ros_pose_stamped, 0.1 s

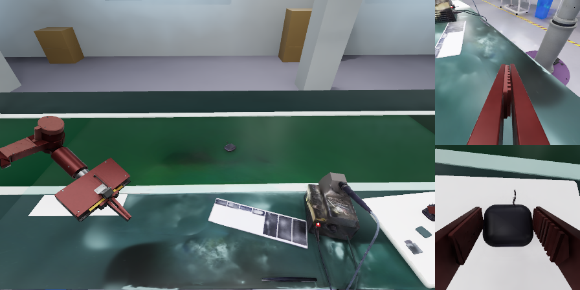R 637 -686 53, 64 12 -76, 18 -98 -1, 49. L 572 256 102, -46 -75 -47, -85 52 0, 0. Base. Camera 255 -1 611, 78 1 -63, 1 -100 0
right_pose: {position: {x: 0.6371, y: -0.6865, z: 0.0535}, orientation: {x: -0.935, y: -0.083, z: -0.343, w: 0.034}}
right_gripper: {position: 0.0487}
left_pose: {position: {x: 0.5717, y: 0.2563, z: 0.1024}, orientation: {x: 0.420, y: -0.748, z: 0.252, w: 0.448}}
left_gripper: {position: 0.0000}
base: {forward: 0.0000, left: 0.0000, turn_left: 0.000}

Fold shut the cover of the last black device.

right_pose: {position: {x: 0.6367, y: -0.6868, z: 0.0529}, orientation: {x: -0.935, y: -0.083, z: -0.342, w: 0.033}}
right_gripper: {position: 0.0687}
left_pose: {position: {x: 0.5718, y: 0.2563, z: 0.1024}, orientation: {x: 0.419, y: -0.748, z: 0.252, w: 0.448}}
